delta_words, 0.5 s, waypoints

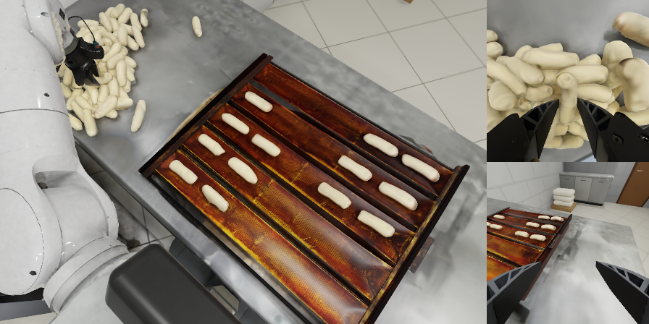R 402 544 -154, 27 59 76, 94 -1 -33, 89. L -459 721 582, 1 99 13, 15 12 -98, 40. Camera 787, 0 92 39, 100 0 0

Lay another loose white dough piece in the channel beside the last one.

L down 8 close 15
